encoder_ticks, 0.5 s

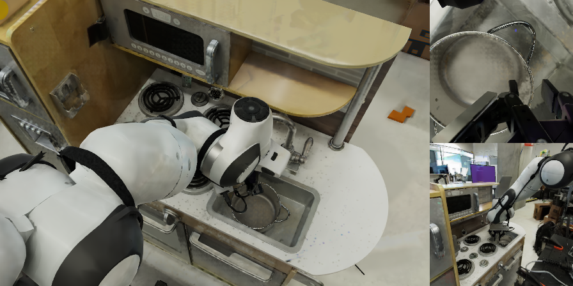R joints -7 81 -5 -61 3 144 34, 716 -130 -5, 3 -3 -100, 69 72 0, 30. Camera 282 -281 950, 45 26 -86, 50 -87 0
1967,2967,1995,1355,2086,3688,2430,30

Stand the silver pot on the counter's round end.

1967,3009,1992,1406,2086,3682,2435,30
